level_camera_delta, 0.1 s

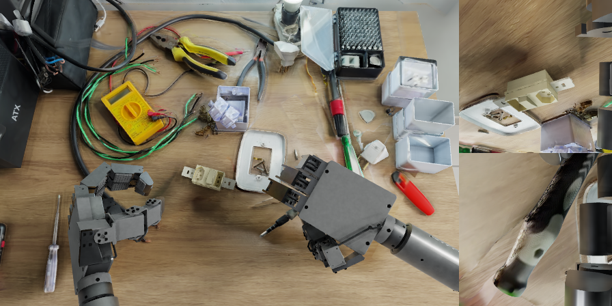R 111 569 101, -16 98 12, 47 18 -86, 9, tips -60 -77 127, -62 -101 125, -32 -96 99, -5 -90 64. L -133 512 107, 85 36 39, -53 58 62, 35, tips -57 86 125, -61 126 120, -38 152 127, -11 105 32. Camera 619, -2 94 33, 100 2 0

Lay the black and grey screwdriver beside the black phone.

R480488505480504513496t500500500i500500500m500500500r500500499 L499502500500500500502t500501499i500500500m500499500r500500500
